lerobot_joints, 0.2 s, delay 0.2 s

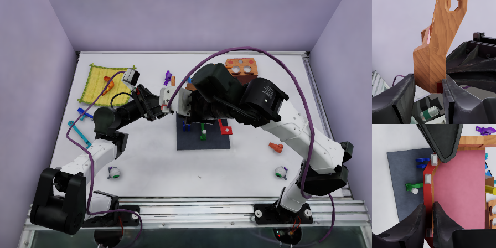R joints 62 96 124 -73 5 -35, 215 22 350, 40 58 -71, 89 -8 44, 7. L joints -16 71 33 68 50 -93, 249 77 337, 33 -89 32, -42 16 89, 27. Camera -164 54 954, 49 -2 -87, -2 -100 1
{"right_j1.pos": 61.9, "right_j2.pos": 96.4, "right_j3.pos": 124.1, "right_j4.pos": -72.6, "right_j5.pos": 5.4, "right_j6.pos": -34.5, "right_grip.pos": 9, "left_j1.pos": -15.8, "left_j2.pos": 71.2, "left_j3.pos": 33.1, "left_j4.pos": 68.2, "left_j5.pos": 50.4, "left_j6.pos": -93.3, "left_grip.pos": 33}

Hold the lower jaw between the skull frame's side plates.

{"right_j1.pos": 62.3, "right_j2.pos": 95.8, "right_j3.pos": 124.5, "right_j4.pos": -73.7, "right_j5.pos": 6.3, "right_j6.pos": -33.7, "right_grip.pos": 22, "left_j1.pos": -15.8, "left_j2.pos": 70.9, "left_j3.pos": 33.1, "left_j4.pos": 67.6, "left_j5.pos": 50.8, "left_j6.pos": -93.3, "left_grip.pos": 0}
